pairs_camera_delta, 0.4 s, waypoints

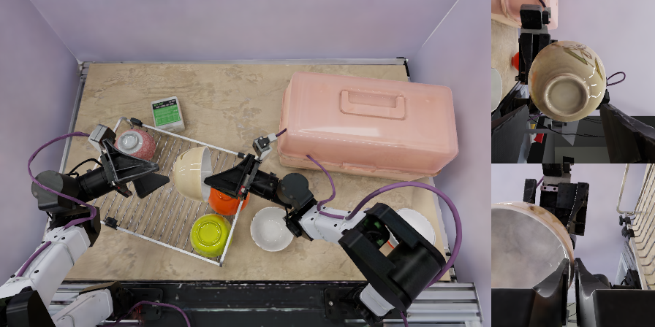R -79 36 674, -92 -38 6, -7 32 94, 5. L -187 17 625, 89 -43 13, -5 -37 -93, 73. Camera 847, -1 -34 -94

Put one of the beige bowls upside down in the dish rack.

R: grip=-5 | L: position x=+29 y=-1 z=-1 rotation rx=+0.6 ry=-1.3 rz=-1.0 grip=+1
